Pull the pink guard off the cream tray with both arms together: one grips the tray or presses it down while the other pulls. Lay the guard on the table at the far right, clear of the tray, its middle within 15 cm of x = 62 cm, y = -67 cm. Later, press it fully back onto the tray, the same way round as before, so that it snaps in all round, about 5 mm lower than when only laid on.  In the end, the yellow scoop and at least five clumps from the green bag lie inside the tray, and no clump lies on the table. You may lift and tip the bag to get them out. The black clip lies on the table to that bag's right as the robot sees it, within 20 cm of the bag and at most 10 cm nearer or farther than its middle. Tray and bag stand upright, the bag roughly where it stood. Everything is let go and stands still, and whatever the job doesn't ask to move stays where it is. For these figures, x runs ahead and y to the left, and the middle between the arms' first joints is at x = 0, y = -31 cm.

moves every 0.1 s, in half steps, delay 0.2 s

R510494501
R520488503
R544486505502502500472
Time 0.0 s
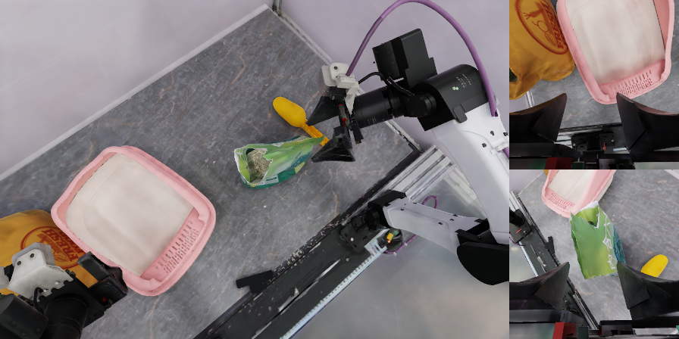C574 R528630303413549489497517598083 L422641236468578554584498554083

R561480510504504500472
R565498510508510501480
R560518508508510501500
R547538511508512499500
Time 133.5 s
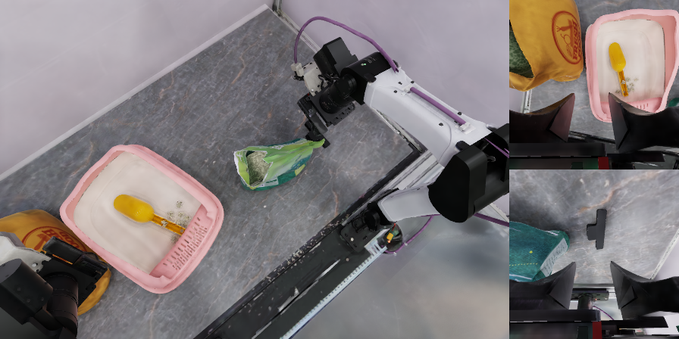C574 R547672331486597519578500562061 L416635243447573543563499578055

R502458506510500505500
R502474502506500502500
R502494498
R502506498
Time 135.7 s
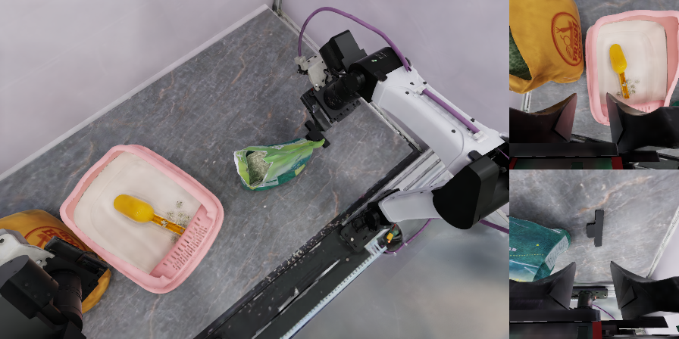C574 R547666331484596523578499562061 L416641244444572541562504578048

L475574516494482528500
L473576518496482528500
L471576514496482526500
L473574508498484524500
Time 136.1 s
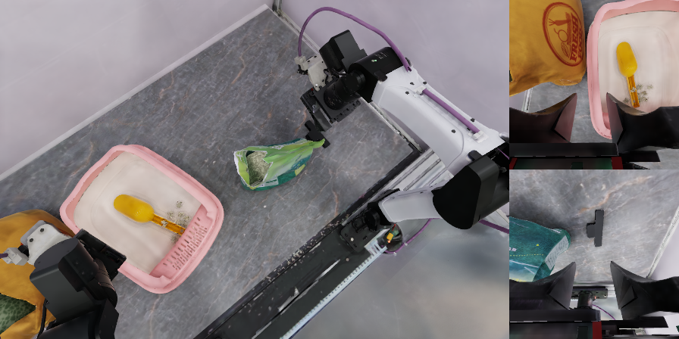C574 R547666331484596523578499562061 L414654246435568535558514580048

L476568502501486518500
L480562497501490514500
L484542495501492510500
L486538493501494508500
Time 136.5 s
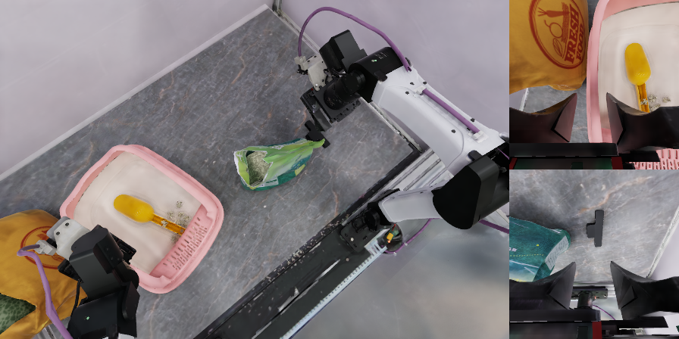C574 R547666331483596523578499562061 L412664247430564531554519582048

L489536491502496506500
L491536487500496504500
L495536486496498504494
L493530488496498504494
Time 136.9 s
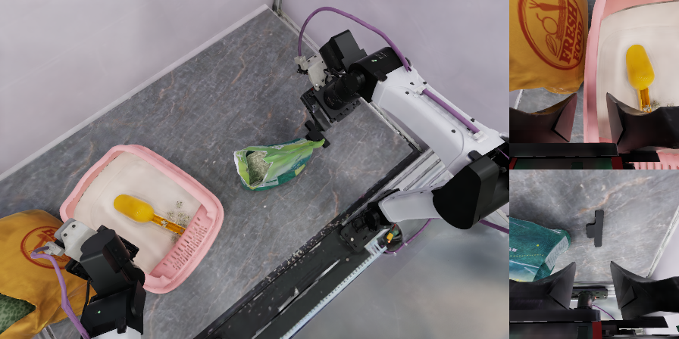C574 R547666331483596523578499562061 L412668248428562532553518583048

L493524486494498504488
L493522484494496502492
L495516484492496501495
L495516482492496501500
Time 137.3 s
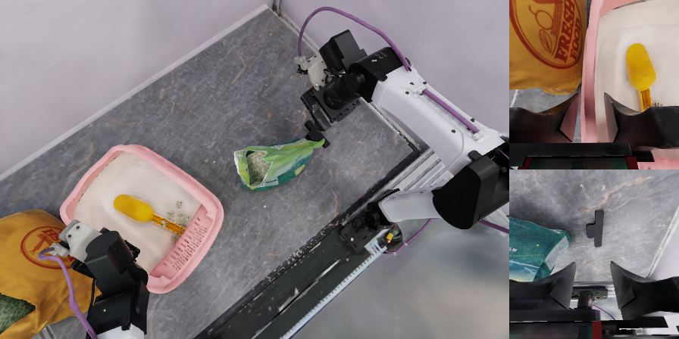C574 R547666331483596523578499562061 L412670248428561533552517584035

L495516482492498501500
L495514482492498501500
L495514482492498501492
L495510486494498502491
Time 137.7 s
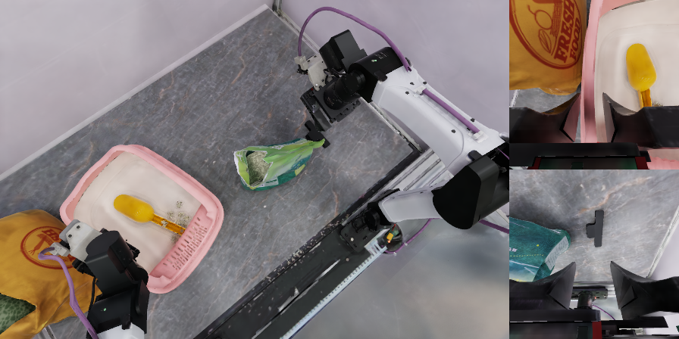C574 R547666331483596523578499562061 L411671248428561533552517584035

L497506492496498502494
L498502496
hold
hold
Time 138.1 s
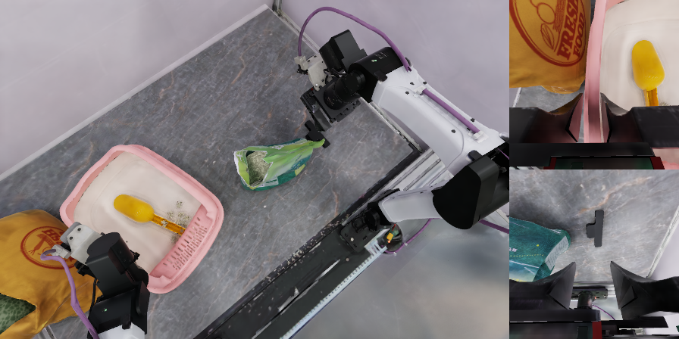C574 R547666331483596523578499562061 L411672246427561530551520584027

L502500500500500500473
L502500500500502500473
L502500500500500500483
L504500504502502498486
